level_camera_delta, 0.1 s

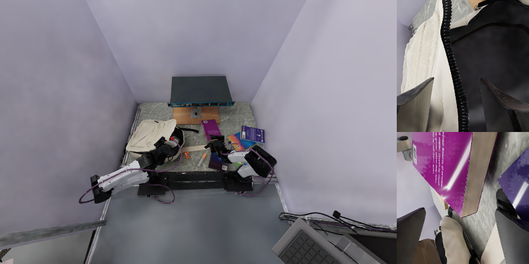R 127 910 468, -10 50 86, 8 86 -50, 87. L -213 781 386, 5 35 93, 75 61 -27, 56. Camera 975, 2 86 51, 100 -3 0

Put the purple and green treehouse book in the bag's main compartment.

R499494504502503501501 L500500500
